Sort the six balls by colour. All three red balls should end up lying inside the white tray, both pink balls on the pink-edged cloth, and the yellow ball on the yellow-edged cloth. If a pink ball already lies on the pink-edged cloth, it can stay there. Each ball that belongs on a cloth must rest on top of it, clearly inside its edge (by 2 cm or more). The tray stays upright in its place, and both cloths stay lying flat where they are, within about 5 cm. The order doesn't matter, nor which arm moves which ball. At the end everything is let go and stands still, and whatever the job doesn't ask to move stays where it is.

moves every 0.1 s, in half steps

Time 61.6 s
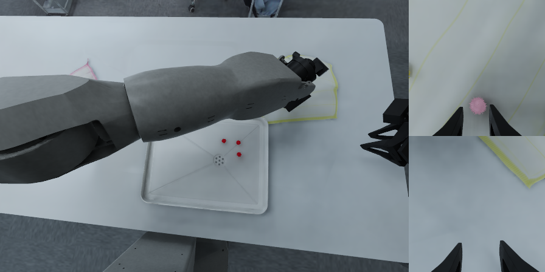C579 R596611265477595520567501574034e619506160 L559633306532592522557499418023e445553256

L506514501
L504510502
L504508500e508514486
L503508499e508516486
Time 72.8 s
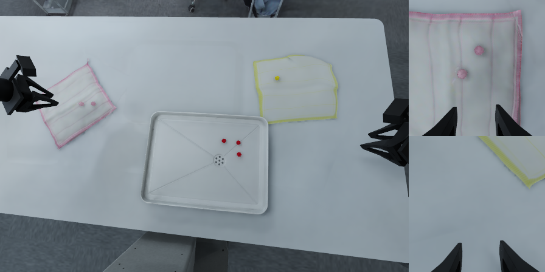C579 R596611265477595520567501574034e619506160 L378610297524596517557500418033e306518206

L504498502
hold
hold
hold
hold
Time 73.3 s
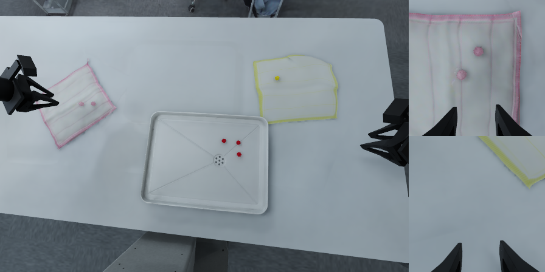C579 R596611265477595520567501574034e619506160 L379610297524596517557500418033e306518206

hold
hold
hold
hold
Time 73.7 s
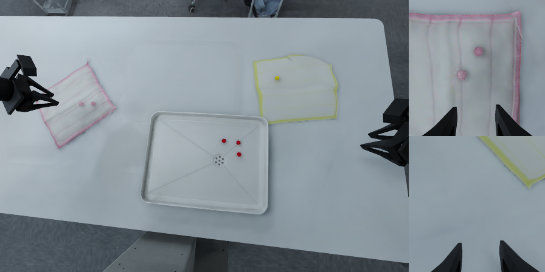C579 R596611265477595520567501574034e619506160 L379610298524596517557500418033e306518207

hold
hold
hold
hold
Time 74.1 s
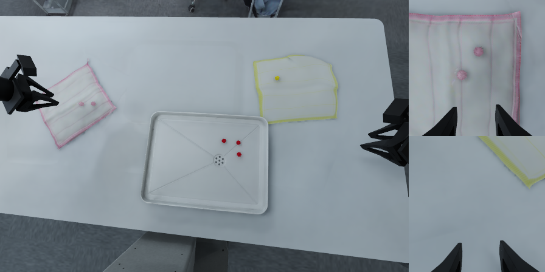C579 R596611265477595520567501574034e619506160 L379610298524596517557500418033e306518207

hold
hold
hold
hold
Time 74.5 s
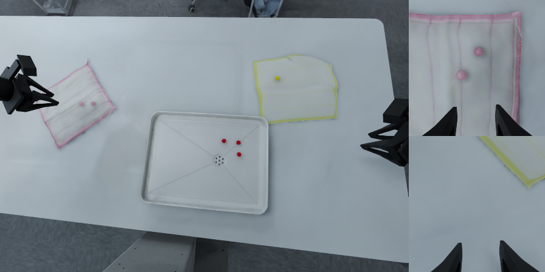C579 R596611265477595520567501574034e619506160 L379610298524596517557500418033e306518207

done
